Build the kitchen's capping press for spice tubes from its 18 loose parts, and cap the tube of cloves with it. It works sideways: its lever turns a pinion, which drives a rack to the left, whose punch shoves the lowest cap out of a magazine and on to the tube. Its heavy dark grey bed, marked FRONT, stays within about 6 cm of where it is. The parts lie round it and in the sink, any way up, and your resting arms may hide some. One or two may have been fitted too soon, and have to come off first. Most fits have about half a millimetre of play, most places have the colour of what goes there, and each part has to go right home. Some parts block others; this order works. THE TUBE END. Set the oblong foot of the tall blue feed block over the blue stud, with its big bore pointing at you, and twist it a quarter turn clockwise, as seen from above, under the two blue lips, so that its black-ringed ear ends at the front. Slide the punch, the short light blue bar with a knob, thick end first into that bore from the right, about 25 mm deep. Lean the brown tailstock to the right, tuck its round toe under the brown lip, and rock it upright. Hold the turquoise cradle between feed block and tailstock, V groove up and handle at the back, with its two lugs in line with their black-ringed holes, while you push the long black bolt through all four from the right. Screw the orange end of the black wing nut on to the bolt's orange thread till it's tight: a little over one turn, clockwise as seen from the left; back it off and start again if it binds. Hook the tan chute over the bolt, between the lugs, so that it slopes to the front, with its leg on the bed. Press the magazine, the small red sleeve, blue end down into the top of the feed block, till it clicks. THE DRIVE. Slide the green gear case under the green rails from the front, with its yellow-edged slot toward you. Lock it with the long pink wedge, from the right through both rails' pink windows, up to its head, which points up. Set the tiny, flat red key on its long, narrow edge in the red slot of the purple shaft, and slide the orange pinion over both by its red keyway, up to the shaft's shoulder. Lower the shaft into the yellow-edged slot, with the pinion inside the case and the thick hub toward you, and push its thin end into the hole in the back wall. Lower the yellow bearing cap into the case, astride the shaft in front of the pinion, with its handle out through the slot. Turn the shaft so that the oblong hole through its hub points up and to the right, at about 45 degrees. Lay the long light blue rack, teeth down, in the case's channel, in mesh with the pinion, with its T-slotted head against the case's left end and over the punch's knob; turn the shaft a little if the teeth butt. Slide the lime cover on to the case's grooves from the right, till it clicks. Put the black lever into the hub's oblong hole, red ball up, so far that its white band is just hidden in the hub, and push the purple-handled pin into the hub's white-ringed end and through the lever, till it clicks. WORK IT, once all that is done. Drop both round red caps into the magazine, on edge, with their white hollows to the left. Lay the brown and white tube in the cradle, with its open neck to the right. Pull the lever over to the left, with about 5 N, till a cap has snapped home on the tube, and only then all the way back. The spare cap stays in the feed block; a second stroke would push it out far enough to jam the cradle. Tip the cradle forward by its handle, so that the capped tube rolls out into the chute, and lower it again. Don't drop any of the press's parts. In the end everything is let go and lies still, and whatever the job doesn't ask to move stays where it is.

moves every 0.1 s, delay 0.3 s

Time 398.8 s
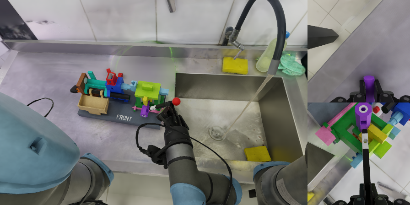C561 R505647331489529595432428514010 L390690306500600500435500576015

hold
L500496500
L500491500
L499486500
L499483500
L499485501
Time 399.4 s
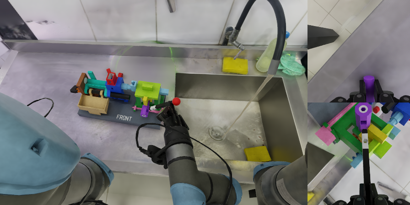C561 R505647331489529595432428514010 L390689305501600500435500576015

L499486501
L499488501
L499491500
L499496500
hold
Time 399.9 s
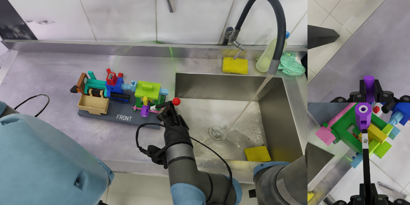C561 R505647331489529595432428514010 L390683305501600500435500576015

hold
L504500503500499499490
L517502508501497495490
L537504516501495489490
L557505521501492483490
L574504524499489478490
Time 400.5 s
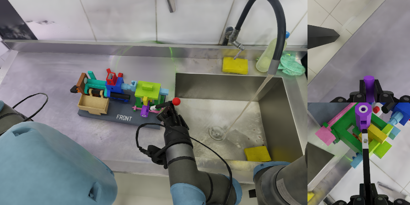C561 R505647331489529595432428514010 L392682306502600500435501576015

L587500522497486474490
L596495518493485471490
L601489511488484470490
L600484505483484471490
L596479499479484473490
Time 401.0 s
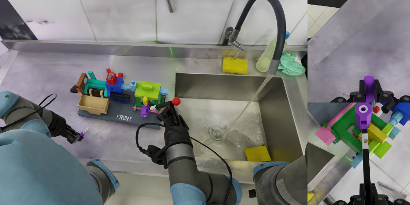C561 R505647331489529595432428514010 L421683315531595501427523565015

L587477495477485476490
L575477493477486480490
L561479492479489484490
L545483494483492488490
L528489495489496492490
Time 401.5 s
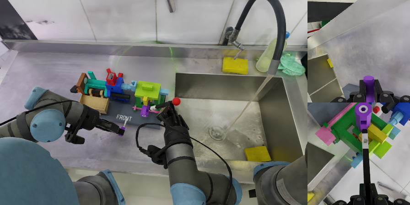C561 R505647331489529595432428514010 L467674315571569489435571529015

L512495498495498497490
L503498499
hold
hold
hold
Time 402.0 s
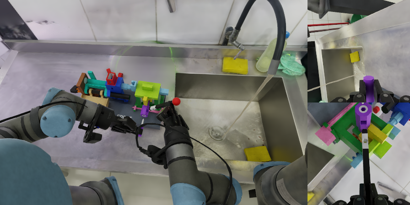C561 R505647331489529595432428514010 L479669313579559484443581512015

R498503500
R496505500500498500490
R494507501
R494507501
R494506501
R495505501
R495505501
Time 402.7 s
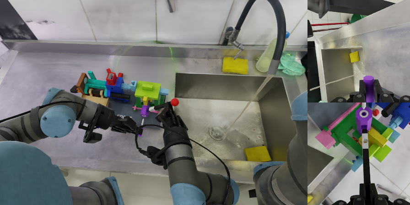C561 R504648331487529595432428513010 L479669313579559484442581512015

R495505502
R495506502
R495505502
R497504501
R497503501
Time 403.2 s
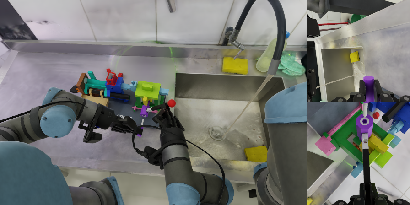C561 R501651331487529595432428513010 L479669313579559484442581512015

R497503501
R497503501
R497503501
R497503501
R497503501
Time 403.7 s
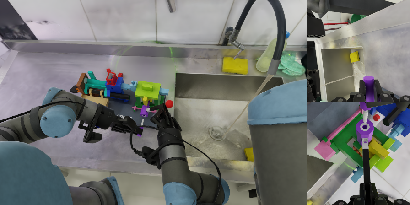C561 R499653332487529595432428513010 L479669313579559484442581512015

R498502501
R498502501
R498502501
R498502501
R499502501
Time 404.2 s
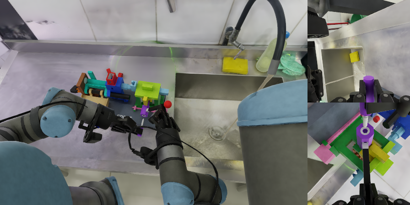C561 R498654332487529595432428513010 L479669313579559484442581512015

R499502501
R499502501
R499502501
R499502501
R498502501
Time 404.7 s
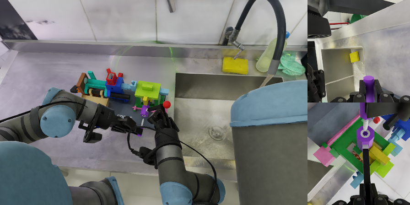C561 R497654332487529595432428513010 L479669313579559484442581512015

R498502501
R498502501
hold
hold
hold
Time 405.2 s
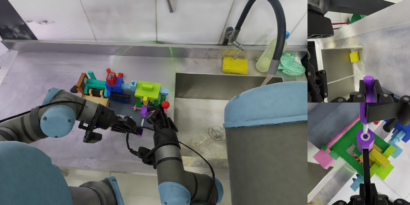C561 R497655332487529595432428513010 L479669313579559484442581512015

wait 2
L500500503
R501500500 L500500507
L501500509
L501500508
L501501507
L501501507
L501501506
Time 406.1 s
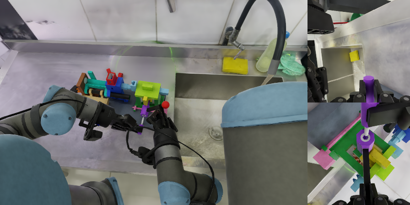C561 R496656332487529595432428513010 L479669315579559484442581512015

L501500506
L501500506
L502500506
L501500506
L501500506
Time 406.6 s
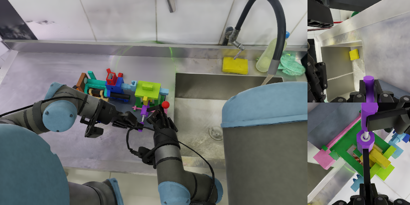C561 R497656332487529595432428513010 L480669318579559484442581512015

L501500506
L501500506
L501500504
L501500504
L501500504
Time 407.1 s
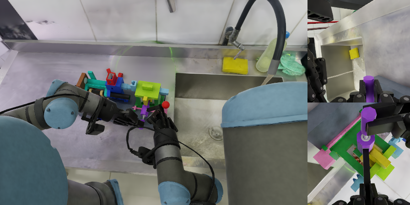C561 R497656332487529595432428513010 L480669321579559484442581512015

L501500504
L500500504
L500501504
L500501504
L501500503
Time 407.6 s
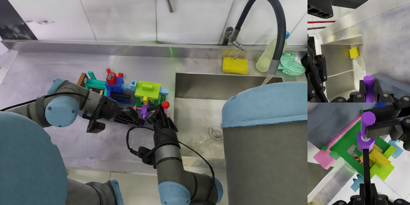C561 R497656332487529595432428513010 L481669322579559484442581512014

L501500503
L501500503
L500500504
L500500503
L500500503
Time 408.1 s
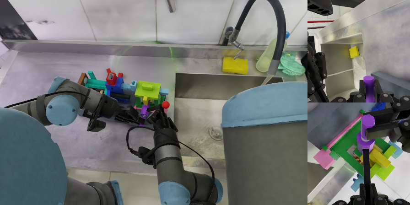C561 R497656332487529595432428513010 L481669323579559484442581512014

L501501502
L501500503
L501500503
L500500503
L500501502
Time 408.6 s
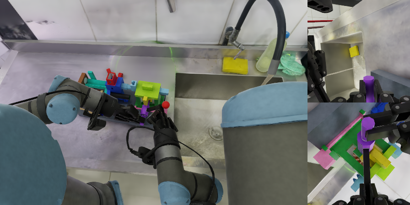C561 R497656332487529595432428513010 L481669324579559484442581512014

hold
hold
hold
hold
L500500501500500500514
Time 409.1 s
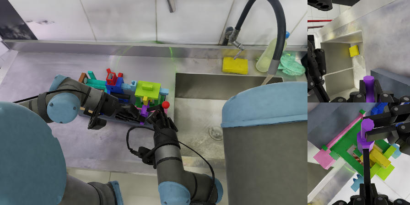C561 R497656332487529595432428513010 L481669325579559484442581512014

L500500501500500500512
L500500501500500500512
hold
hold
hold
hold
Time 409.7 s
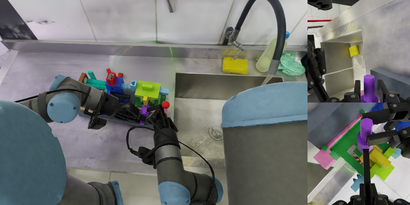C561 R497656332487529595432428513010 L481669325579559484442581512026

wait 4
L495496501
L491493501
L491493502
L490493502
L489492502
L490493502
L495497501
